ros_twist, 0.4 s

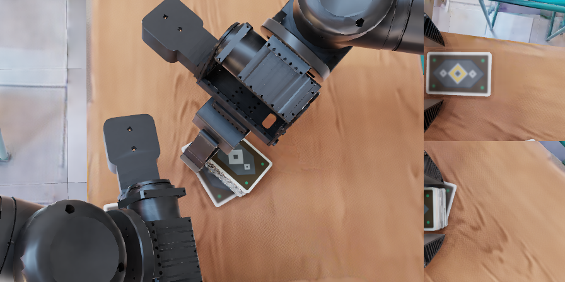R 341 47 20, 0 0 -100, 72 -70 0, 64. L 195 147 10, 0 0 -100, 14 -99 0, 69. Camera 150 194 696, 26 -20 -94, -6 -98 19

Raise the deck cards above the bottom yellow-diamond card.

right_twist: {linear: {x: -0.012, y: -0.010, z: 0.034}, angular: {x: -0.01, y: 0.00, z: 0.00}}
right_gripper: {position: 0.066}
left_twist: {linear: {x: 0.000, y: -0.001, z: 0.035}, angular: {x: 0.00, y: 0.00, z: 0.00}}
left_gripper: {position: 0.070}
